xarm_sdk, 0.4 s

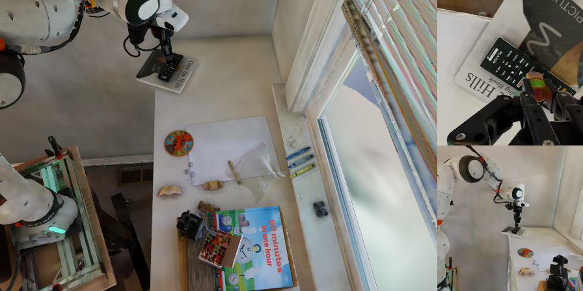R 566 288 72, 0 -1 -100, 19 98 -1, 19. Camera 405 -465 850, 20 41 -89, 90 -43 1
arm.set_servo_cartesian([566.4, 287.9, 71.7, -179.4, -0.1, 168.9])
arm.set_gripper_position(183)

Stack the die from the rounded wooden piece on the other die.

arm.set_servo_cartesian([564.8, 288.6, 71.3, -179.7, 0.0, 168.7])
arm.set_gripper_position(0)
